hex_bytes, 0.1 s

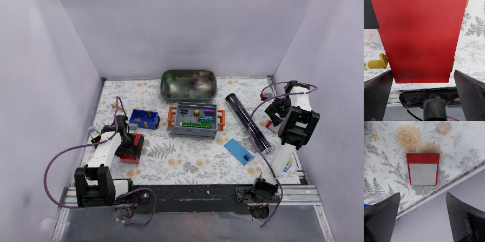R 509 903 576, -12 99 10, 69 1 72, 71. L -275 908 378, 2 99 16, 99 0 -11, 93. Camera 975, -1 84 54, 100 1 0

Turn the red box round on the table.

8008008008008008003AC7FA80081E800800800000
